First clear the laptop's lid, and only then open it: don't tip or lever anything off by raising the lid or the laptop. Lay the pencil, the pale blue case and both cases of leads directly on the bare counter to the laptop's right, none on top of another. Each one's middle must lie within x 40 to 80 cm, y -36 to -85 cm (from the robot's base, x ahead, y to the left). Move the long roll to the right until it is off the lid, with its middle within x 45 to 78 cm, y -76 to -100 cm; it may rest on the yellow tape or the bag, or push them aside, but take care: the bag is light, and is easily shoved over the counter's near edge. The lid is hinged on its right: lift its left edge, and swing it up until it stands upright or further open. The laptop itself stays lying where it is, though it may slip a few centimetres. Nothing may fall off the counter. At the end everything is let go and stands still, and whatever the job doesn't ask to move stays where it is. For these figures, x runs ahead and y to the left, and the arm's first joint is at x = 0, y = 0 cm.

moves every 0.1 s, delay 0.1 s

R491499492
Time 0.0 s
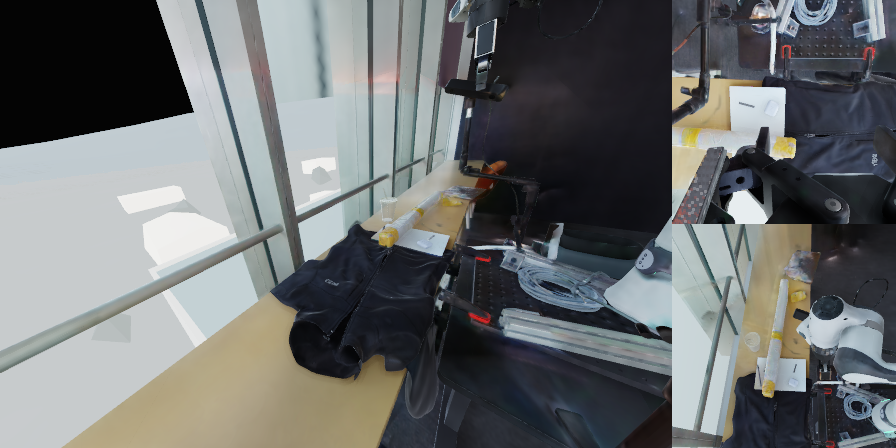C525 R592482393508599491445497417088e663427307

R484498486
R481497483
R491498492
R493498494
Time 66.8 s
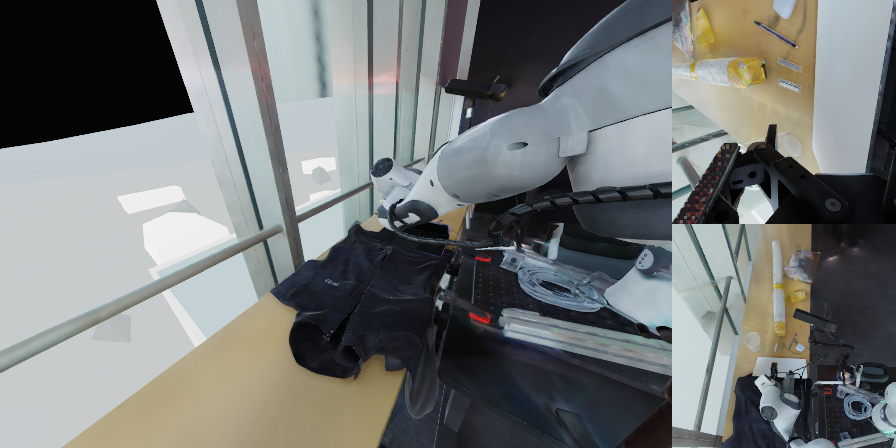C525 R569580444544566561461575447075e572502297

R518470524504500496500e498492511
R520473527504500497500
R521475528504501497500
R520481528505500497500
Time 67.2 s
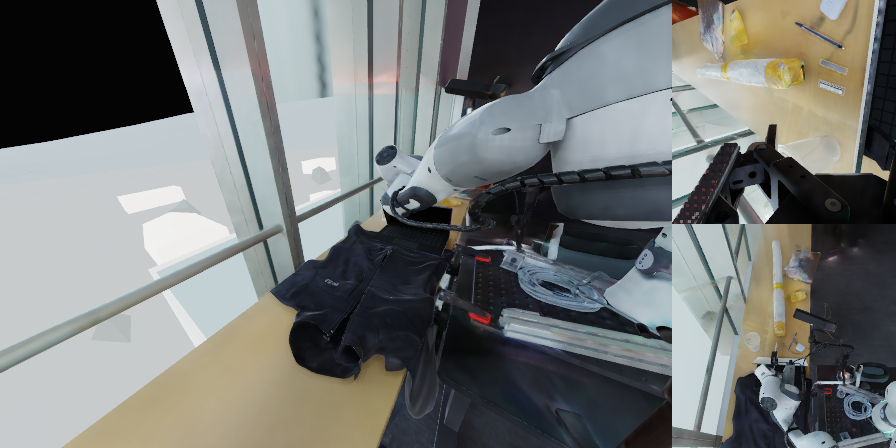C525 R576568454547561564464580451075e571500301

R519484529505500496500
R513491520503500497500
R512494520502500498500
R512495518502500498500e499497516
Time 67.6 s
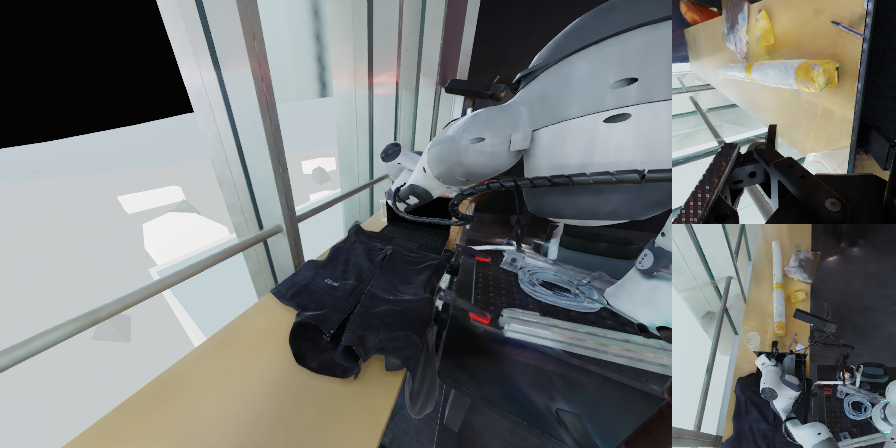C525 R583563464550555567468583455075e570502308

R512495519503500498500e499498516
R511497517502500499500
R507499512502499499500
R506500510
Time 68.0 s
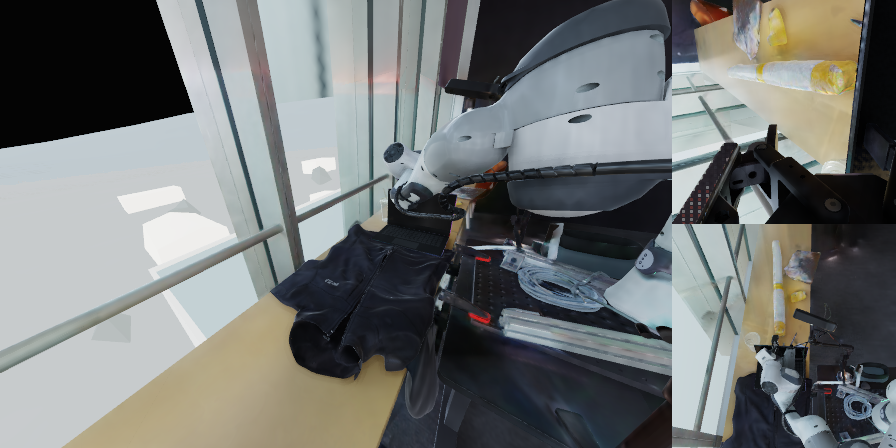C525 R588561470551552569470585458075e570502313

R505500509
R505501508
R504500507501501499500
R504500507
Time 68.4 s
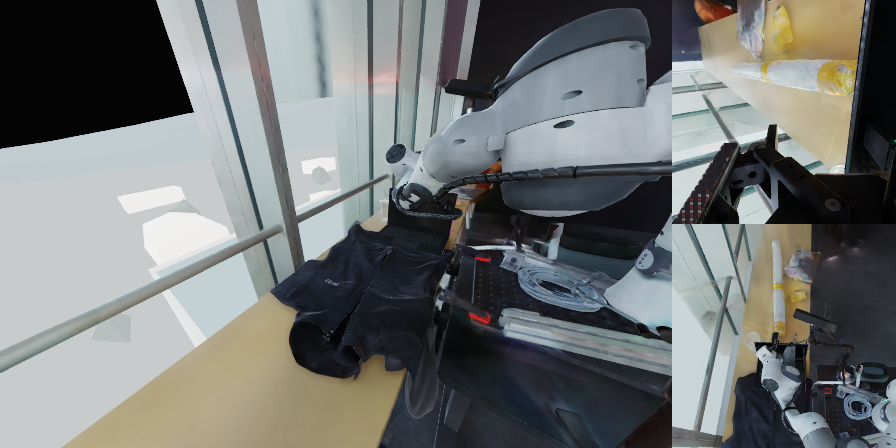C525 R590561473551551570471586459075e570503316

R504500507e500496508
R504500507e501493509
R503500505
R501500502
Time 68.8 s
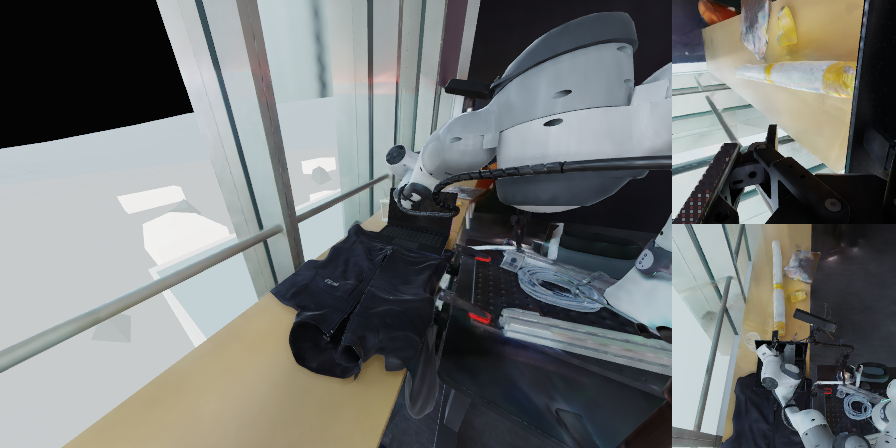C525 R592561476552549570471587460075e570503318

hold
hold
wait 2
R491492488500500501513
R483483476498500502513
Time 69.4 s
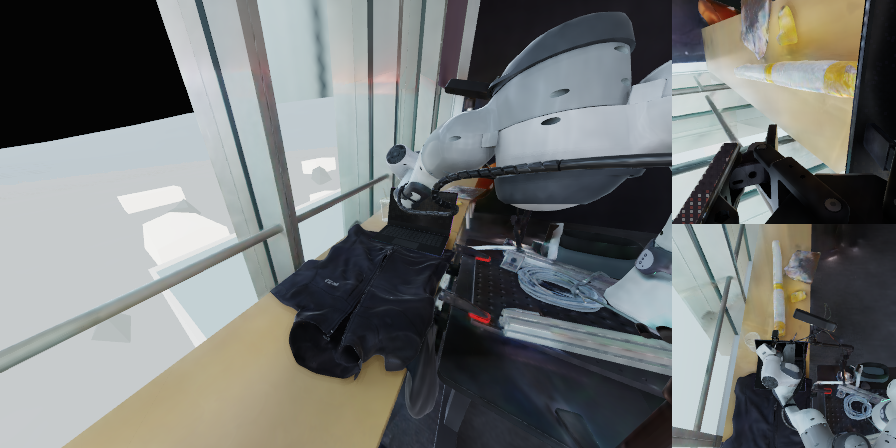C525 R592560476551549570471587460076e570501317

R474473461496500502511
R472469456495500503500
R477473462496500502500
R482479468496501502500
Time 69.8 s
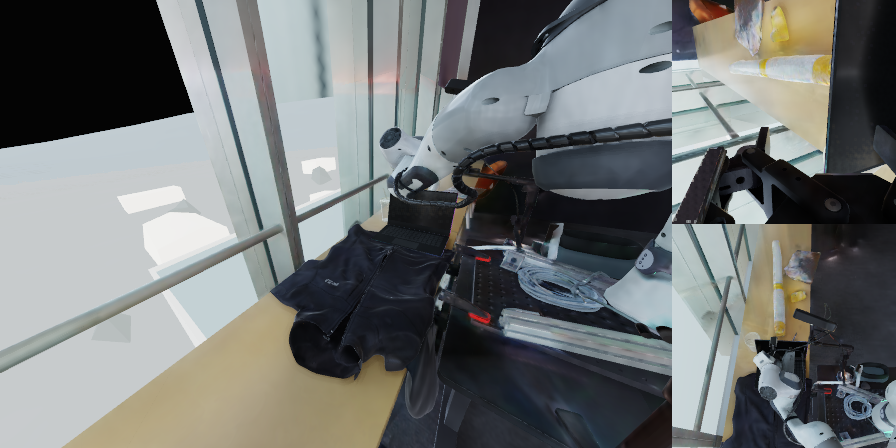C525 R581550462549554568468584456088e571494305

R492489485
R498496496
R503501503
R501501502
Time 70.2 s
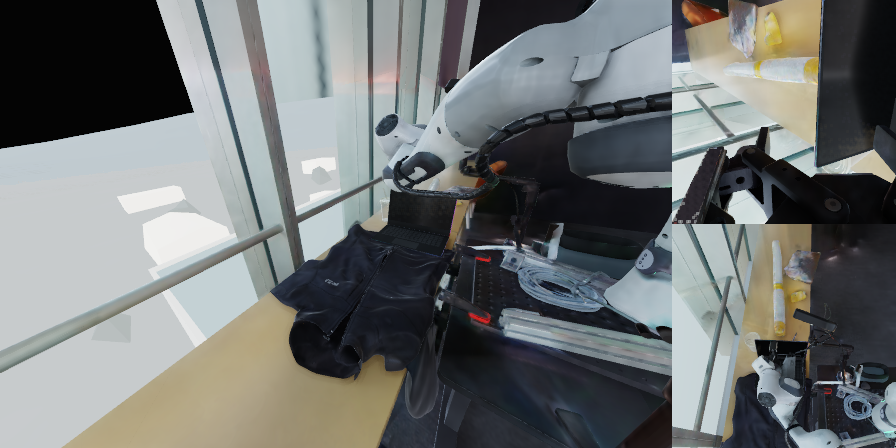C525 R577546455549557566466582454088e573490299

hold
hold
hold
hold
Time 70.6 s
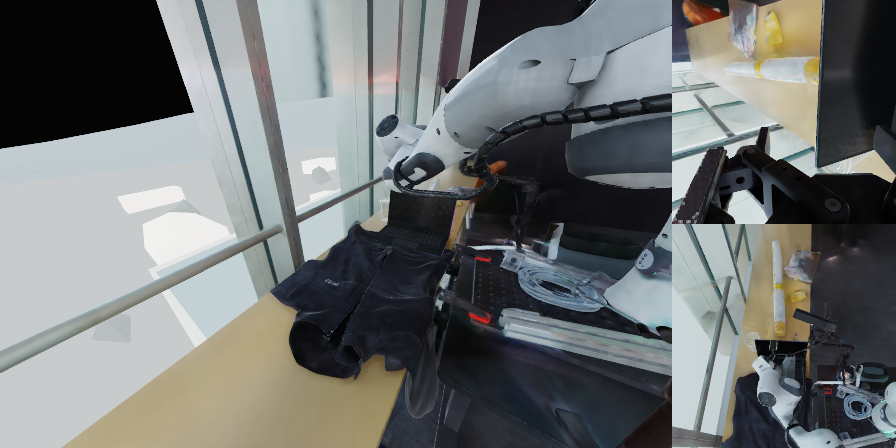C525 R577546456549557566467582454088e573490299

hold
hold
hold
hold
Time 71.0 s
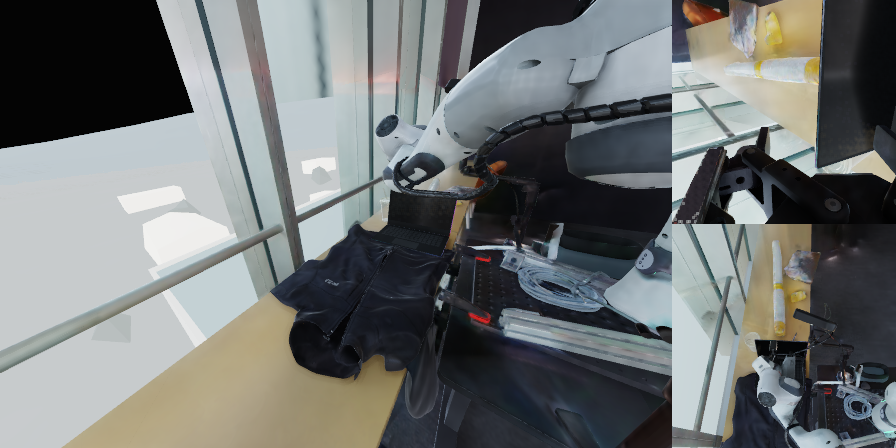C525 R577546456549557566467582454088e573490299

hold
hold
hold
hold
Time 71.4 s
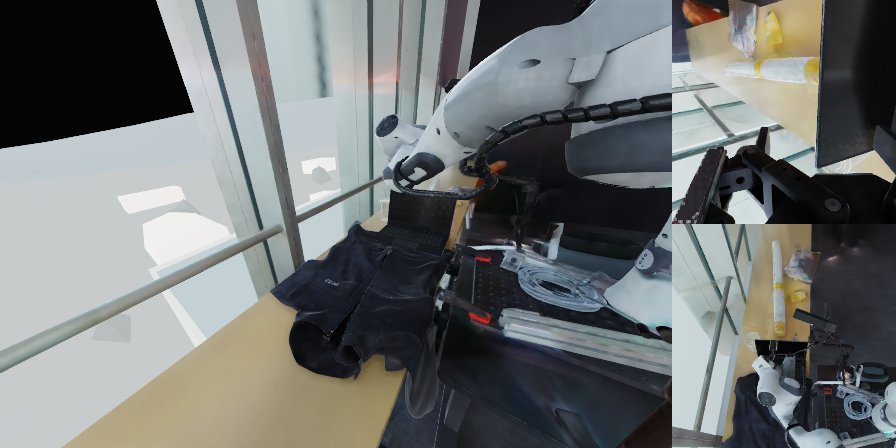C525 R577546456549557566467582454088e573490299

hold
hold
hold
hold
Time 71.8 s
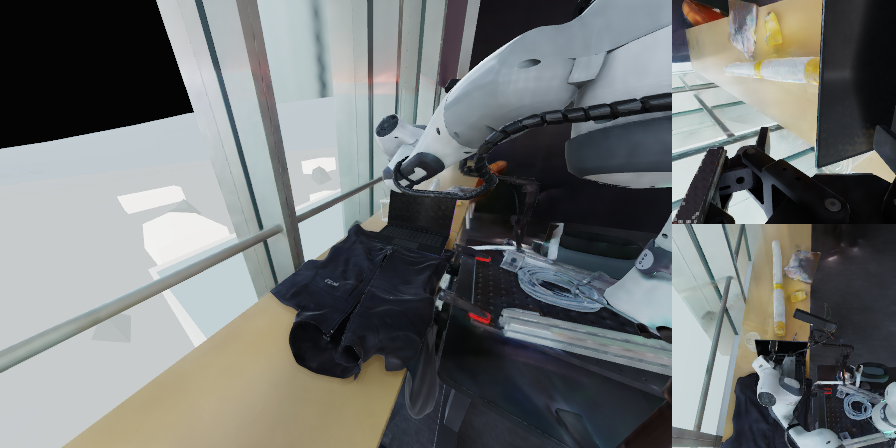C525 R577546456549557566467582454088e573490299

done
